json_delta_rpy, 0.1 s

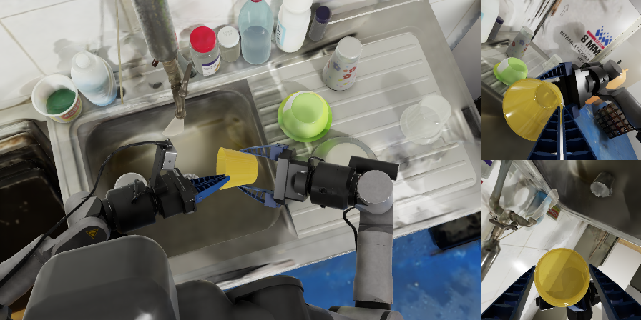R 316 -251 351, 50 83 -26, -79 30 -53, 73. L 295 -203 392, 14 -97 -18, -71 -22 67, 2. Camera 32 -171 1433, 27 -7 -96, -25 -97 0

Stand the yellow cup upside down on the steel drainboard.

{"right": {"grip": 0.32}, "left": {"grip": 0.28}}
